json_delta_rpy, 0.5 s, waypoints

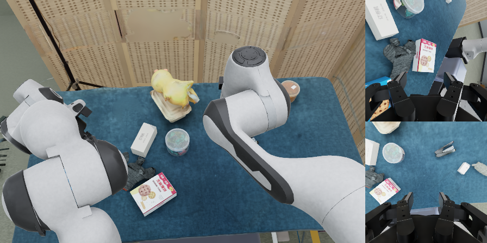R 407 -73 376, 1 0 -100, -5 -100 0, 47. L 411 346 210, -34 -63 -70, -54 -47 69, 66. Camera -19 53 1181, 49 2 -87, 0 -100 -2

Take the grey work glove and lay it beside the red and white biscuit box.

{"right": {"position": {"x": 0.1, "y": -0.1, "z": 0.2}}, "left": {"position": {"x": 0.2, "y": -0.2, "z": 0.4}}}
